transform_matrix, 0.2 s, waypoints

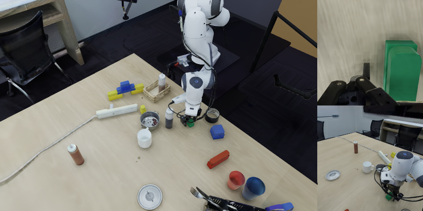R 415 306 13, 0 0 -100, -99 17 0, 66. Camera 1091 795 1122, -42 -49 -76, -76 65 0
matrix: -0.170 -0.985 -0.001 0.415 -0.985 0.170 0.002 0.306 -0.002 0.001 -1.000 0.013; gripper: 0.066

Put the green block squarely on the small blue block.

matrix: -0.173 -0.985 -0.001 0.414 -0.985 0.173 0.002 0.305 -0.001 0.001 -1.000 0.017
